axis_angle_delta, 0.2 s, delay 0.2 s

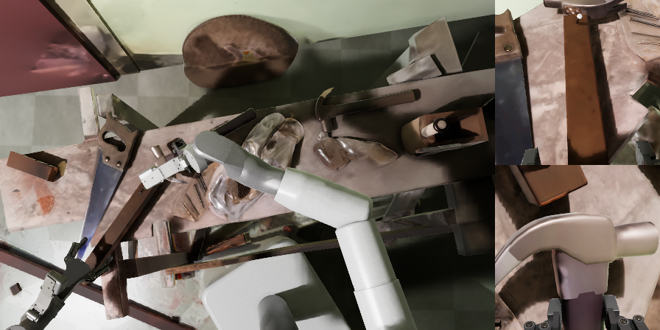R 616 -56 55, 29 26 -92, 96 -3 29, 32. L 517 250 91, 35 -83 -44, -92 -39 -1, 72. Camera 384 -120 1178, 10 -7 -99, -54 -84 0

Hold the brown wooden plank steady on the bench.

right position: 0.1 0.2 0.4; rotation: 0.81 -0.59 0.04 0.6; gripper: 0.0
left position: 0.0 0.0 0.0; rotation: 0.12 0.50 0.86 0.1
